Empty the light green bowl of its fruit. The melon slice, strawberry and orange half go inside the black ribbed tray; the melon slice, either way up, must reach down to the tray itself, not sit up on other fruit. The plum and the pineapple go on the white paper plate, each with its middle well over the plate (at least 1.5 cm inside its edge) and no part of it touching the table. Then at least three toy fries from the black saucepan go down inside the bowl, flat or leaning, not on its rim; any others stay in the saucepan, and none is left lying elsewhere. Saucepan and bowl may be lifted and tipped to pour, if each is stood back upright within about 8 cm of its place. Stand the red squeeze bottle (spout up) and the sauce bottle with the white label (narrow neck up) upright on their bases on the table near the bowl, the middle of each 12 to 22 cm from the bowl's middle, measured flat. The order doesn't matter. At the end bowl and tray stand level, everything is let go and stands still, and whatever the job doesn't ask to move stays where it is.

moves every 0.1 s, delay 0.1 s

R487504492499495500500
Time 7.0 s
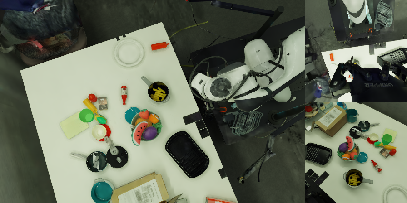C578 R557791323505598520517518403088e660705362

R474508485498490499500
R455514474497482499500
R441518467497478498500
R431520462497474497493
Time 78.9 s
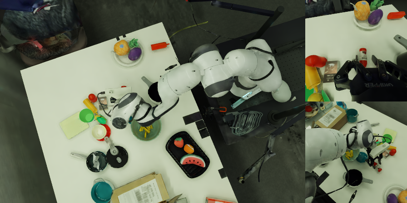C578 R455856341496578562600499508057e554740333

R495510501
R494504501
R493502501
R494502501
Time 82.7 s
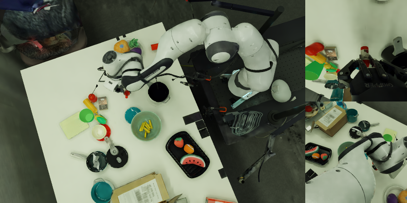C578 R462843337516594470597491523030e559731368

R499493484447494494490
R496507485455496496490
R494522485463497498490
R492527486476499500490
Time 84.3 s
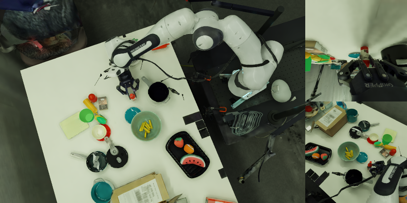C578 R467851332528565430594495533030e554750385

R491502500495502504490
R492502498495502503490
R492502498496502503490
R492502497496502503490
R492502497496502503490
R492502497496501503490
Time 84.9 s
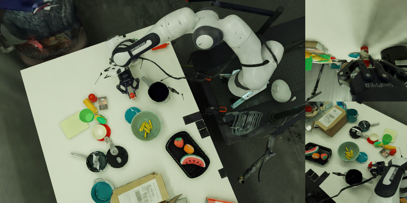C578 R467851333527564428595497532030e554750385

R493502498497501502490
R494502498
R496501498
R498501499
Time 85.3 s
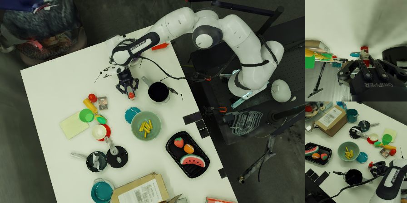C578 R465851332525563426595499531030e554751386

R499501499
hold
hold
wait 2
R501501500501500500527
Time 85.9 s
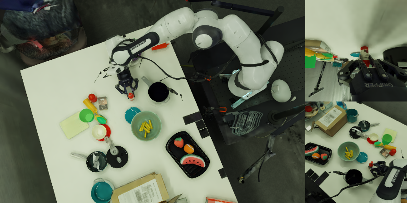C578 R465851332524563426595500531030e554752386

R501501500501500500527
R501501500501500500527
R501499501501499500519
R501497502501499500509
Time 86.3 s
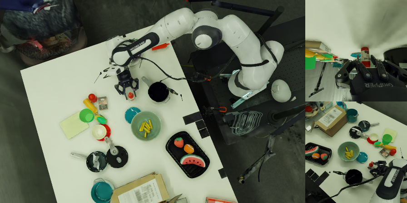C578 R465853331524562426595500531058e553752386

R501496503
R500481507
R499467511
R499443517
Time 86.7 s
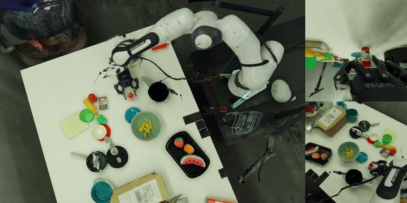C578 R464851332523563426595501531058e554751386

R499423522
R504418529505504497500
R508420535509509497500
R518440538515515496500
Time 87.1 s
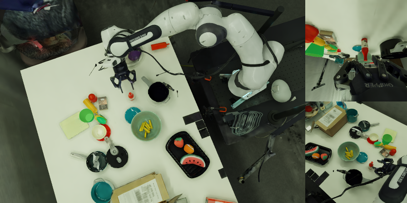C578 R460831340521567429596501529058e559742385

R527460539519518495500
R536483540525523494500
R541500543529527494500
R547512549535532494500
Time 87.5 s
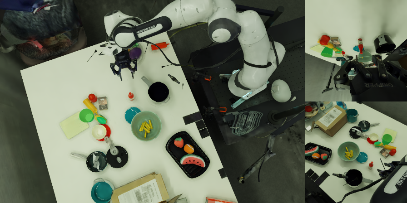C578 R463821353510580441599494510058e569726382

R553518556541535494500
R559521564543539495500
R563520567544543497500
R565520569535546501500
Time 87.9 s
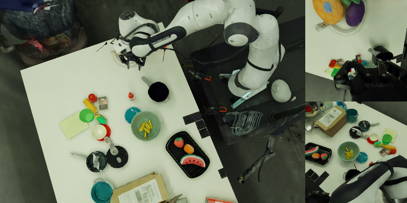C578 R474828372500597476596493471058e580712373

R565520569525548506500
R564521570513550512500
R564522571506550516500
R562522569502549518500
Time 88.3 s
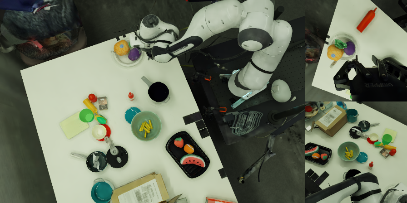C578 R488835394485599500572511431058e590705368

R560521565499549520500
R551517552498542517500
R543514541498535514500
R529507522498523509500
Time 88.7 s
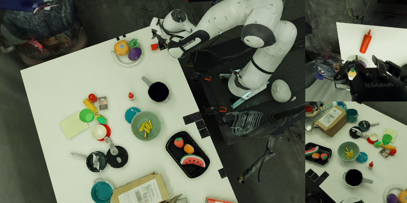C578 R500841412470595509538521410058e594704369

R516503508498513505500
R508501498498506502500
R505500496499503501500
R505500496
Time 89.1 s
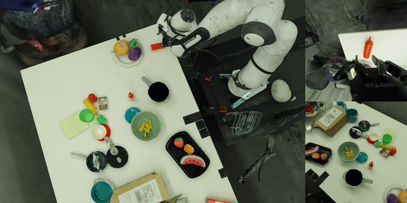C578 R505842417466593513524522405058e595704371

R505501497
R505501497
R504500498
R503499499
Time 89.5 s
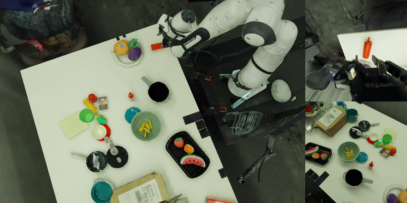C578 R506843416466593513522521405058e595704371

R501498499
R500498500
hold
hold
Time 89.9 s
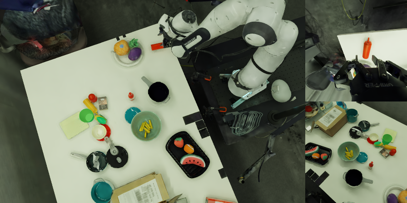C578 R506842416466593513522521405058e595703370

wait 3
R499512499
R499524498
R498536498
R496546498
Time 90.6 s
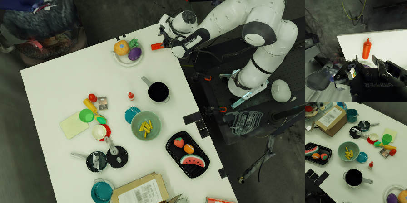C578 R507845415466593513522521405058e594705372

R494544499
R493538500
R491525502
R490515503
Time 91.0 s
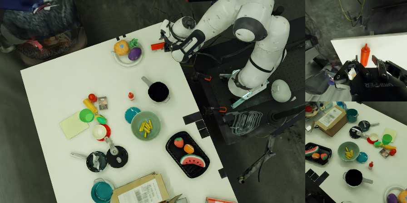C578 R508855415467593513520520404058e588708377

R490508503
R491505502
R491504502
R492505502
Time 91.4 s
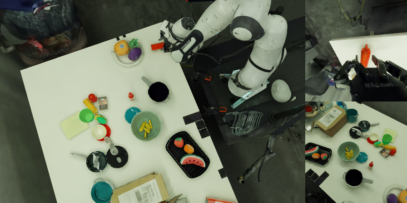C578 R507856415466593513520520404058e587710379

R493505502
R496505502
R498504501
R500502501
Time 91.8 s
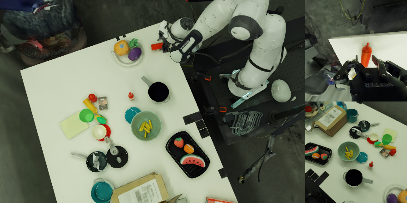C578 R505857415466593513522521405058e586711380

hold
R501499502
R501498501
R501498501
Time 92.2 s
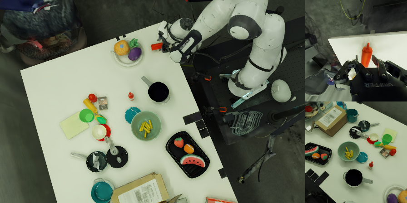C578 R505857415466593513522521405058e585711380

hold
R501499499
R501498499
R501498500
R501498500
R502498500500500500460
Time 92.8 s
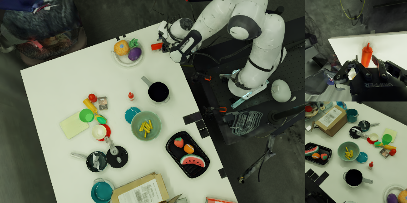C578 R505857415466593513522521405058e585711380

R501498500500500500460
R501498500500500500460
R502499499500500500460
R502499499499500500465
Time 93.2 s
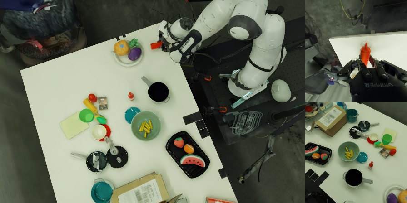C578 R505857415465593513522521405035e585711380

R502500499499500500466
R502500499499500500466
R502500498
R502500498
